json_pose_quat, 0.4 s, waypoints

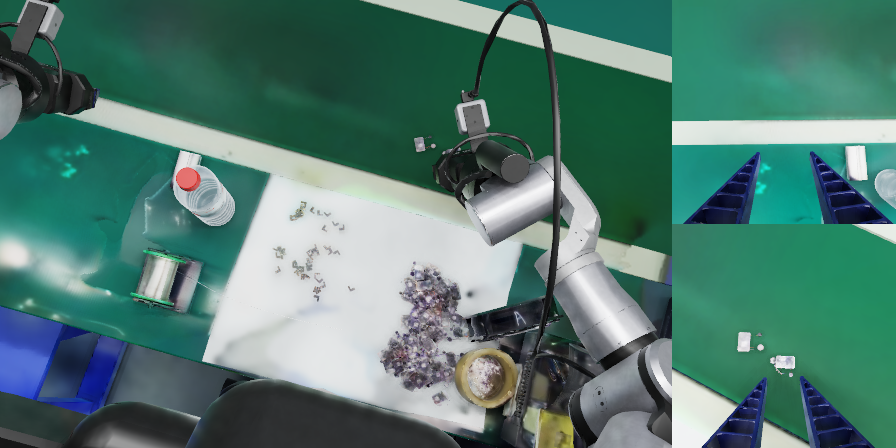R 507 -129 46, 45 24 -86, 47 -88 0, 35. L 424 453 164, 44 0 -90, -1 -100 0, 50. Camera 185 -6 1056, 16 4 -99, 27 -96 0
{"right": {"position": [0.507, -0.129, 0.046], "rotation": [0.062, -0.935, -0.237, -0.256], "gripper": 0.035}, "left": {"position": [0.424, 0.453, 0.164], "rotation": [0.001, -0.975, 0.003, -0.224], "gripper": 0.050}}

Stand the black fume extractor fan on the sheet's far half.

{"right": {"position": [0.480, -0.141, 0.131], "rotation": [0.065, -0.863, -0.455, -0.211], "gripper": 0.047}, "left": {"rotation": [0.002, -0.975, 0.003, -0.224], "gripper": 0.051}}
